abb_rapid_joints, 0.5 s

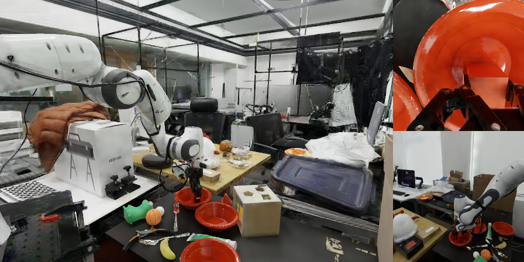R joints 12 80 5 -62 -11 143 39, 691 205 31, 1 0 -100, 32 95 0, 46. Camera 168 -561 545, 56 81 -20, 82 -57 -1
MoveAbsJ [12.5,79.8,5.4,-62.2,-11.0,143.2,39.2], vmax, fine, tool0;
g_MoveTo 45.7;

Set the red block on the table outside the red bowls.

MoveAbsJ [12.4,79.4,5.3,-62.8,-10.8,143.2,39.2], vmax, fine, tool0;
g_MoveTo 5.7;
